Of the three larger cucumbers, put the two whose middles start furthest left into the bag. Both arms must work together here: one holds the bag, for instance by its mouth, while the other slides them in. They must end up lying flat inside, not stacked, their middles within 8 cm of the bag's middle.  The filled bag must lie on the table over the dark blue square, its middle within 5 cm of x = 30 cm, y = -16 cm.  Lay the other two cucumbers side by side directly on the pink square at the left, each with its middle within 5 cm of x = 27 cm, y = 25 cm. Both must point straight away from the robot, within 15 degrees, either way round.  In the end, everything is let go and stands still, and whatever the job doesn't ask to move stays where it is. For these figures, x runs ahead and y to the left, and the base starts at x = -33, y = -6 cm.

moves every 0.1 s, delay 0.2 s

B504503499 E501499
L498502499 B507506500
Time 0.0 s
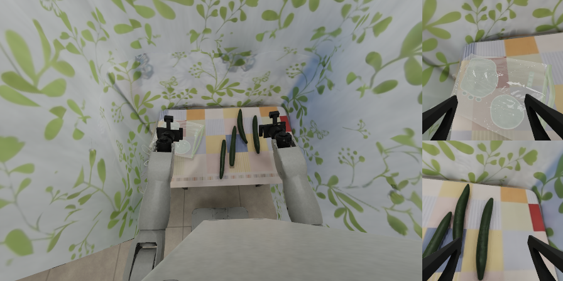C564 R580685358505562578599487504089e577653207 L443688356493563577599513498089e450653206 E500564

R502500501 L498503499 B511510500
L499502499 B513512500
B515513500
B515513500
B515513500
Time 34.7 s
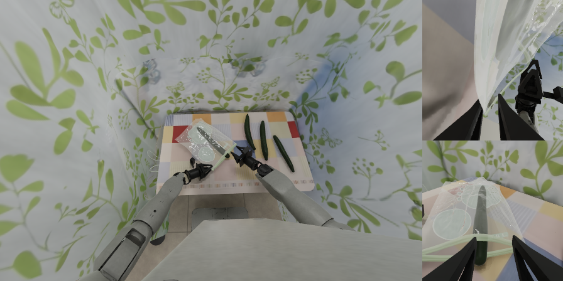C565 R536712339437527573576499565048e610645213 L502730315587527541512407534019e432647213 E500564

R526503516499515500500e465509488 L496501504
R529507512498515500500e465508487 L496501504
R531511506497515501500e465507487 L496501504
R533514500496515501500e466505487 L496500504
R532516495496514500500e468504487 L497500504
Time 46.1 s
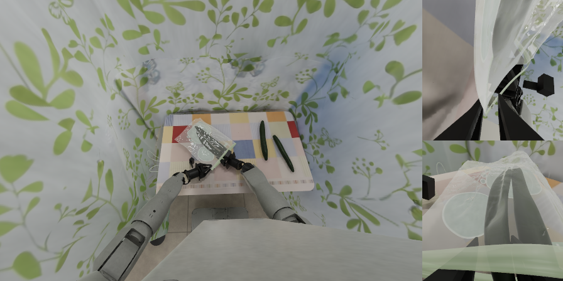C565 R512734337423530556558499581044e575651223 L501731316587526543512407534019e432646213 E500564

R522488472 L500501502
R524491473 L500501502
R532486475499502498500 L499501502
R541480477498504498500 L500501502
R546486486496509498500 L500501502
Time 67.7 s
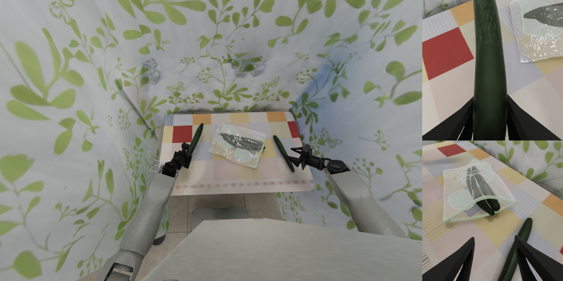C565 R611700326440553560567492574054e632631194 L466714330528571565590504457037e434645192 E500564

R513523484497513502495 L474517493498488500490
R516524485497515502500 L472518494498486499490
R515520487498513502500e488504488 L474515495498487500490
R512521485498512502500 L479514495499490500490
R514520487498512501500 L482511497499491499490
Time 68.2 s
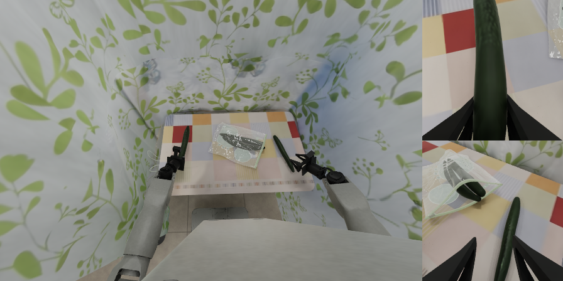C565 R620709322455553572583495555049e626633187 L453721328513573567598501480037e441647189 E500564

R513519488498512502500 L483511497499492499490
R506514490498508502500 L487507498499495501490
R506511492499506501500 L493505498500497501490
R508509494499506501500 L494503499
R508509495499506501500 L494503499500498500490
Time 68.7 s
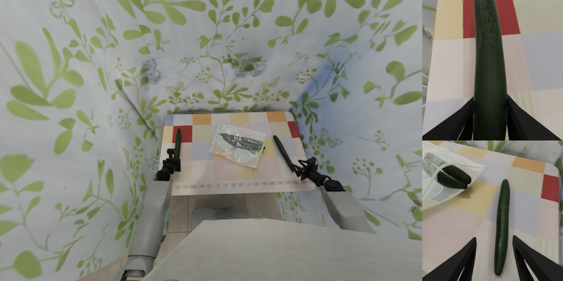C565 R626717317467555577591498540049e620635183 L446726327506574567600499493037e446648189 E500564

R505508495499505501500 L493503499
R503508494499504501500 L493502499500498501490
R503506495500504501500 L495502499
R504506495500504501500 L497501500
R504507495499504501500 L497501500
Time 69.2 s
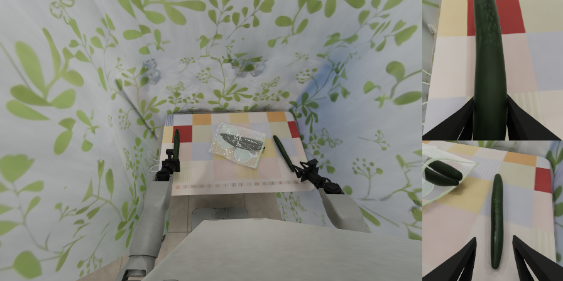C565 R629719316473555579594499533049e617636182 L444727326504574567600498496037e447648189 E500564

R503506496499503500500 L497500500
R502503498 L497500500
R501502498 L498500500
R501502498
R500502498
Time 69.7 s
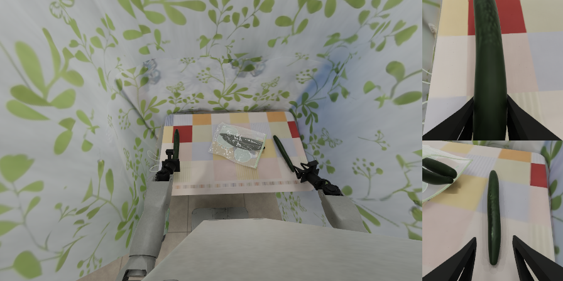C565 R630721315476555580596499529049e616637181 L444727326504574567600498496037e448648189 E500564

R500502498
R500502498
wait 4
R499513506 L499509502501500500490
R498527511 L499518503503499500490
R496533515 L500524505504499500490
R492527522 L502527504505500500490
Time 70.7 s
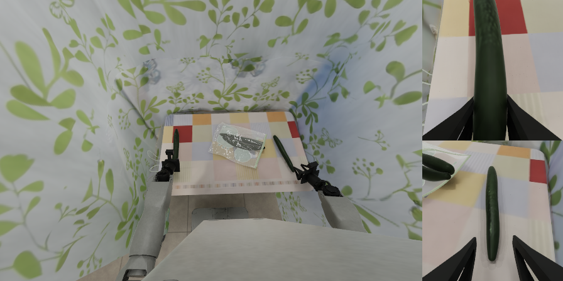C565 R631723314477556580596500528049e616637181 L443727327504573568600499496037e448648189 E500564

R494521524 L502518506504500500490
R495519523 L502511506
R496514516 L503503506
R496509511 L503499506
R498504507500499500460 L502499503501500500514
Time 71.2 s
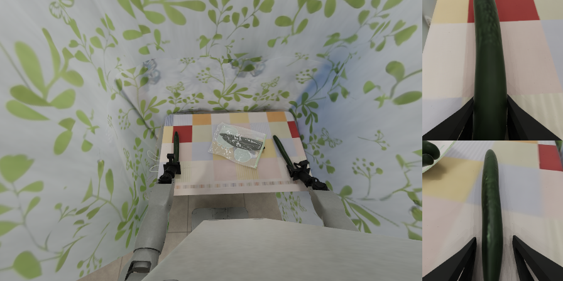C565 R629739321477556580596500527049e611642196 L442739327502569572600500498037e450649193 E500564

R498502503500499500460 L502499502501500500514
R501503500500500499467 L502499502501500500513
R502503500500501499474 L501502499
R502503500499501499474 L501503497
R502503500499501499474 L501503497
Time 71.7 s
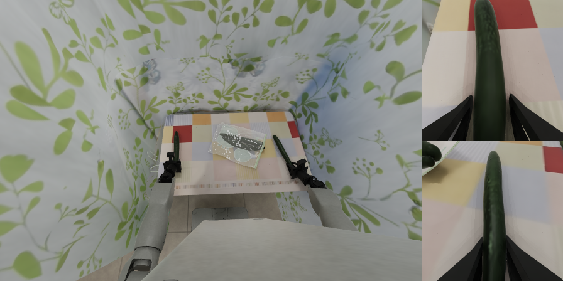C565 R628740323475554580596501529028e611643199 L442738329502567574600500498048e450649194 E500564

R502503500 L501503497
R502489501 L500489491
R501474501 L500475484
R496455504501492499490 L512462486500507500500
R491444504503483499490 L522459491500513501500
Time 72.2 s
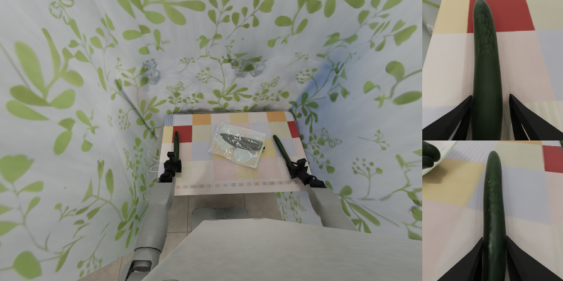C565 R627738324476556579596501528028e612643198 L443734329502567574600500497048e449649192 E500564

R494440507504480497490 L529455502501518503500
R495439511504481497490 L534453509502519503500
R489455513504483498490 L530460511502517502500
R486472511504486498490 L523469510502514502500
R486481511503488498490 L521473510501513502500
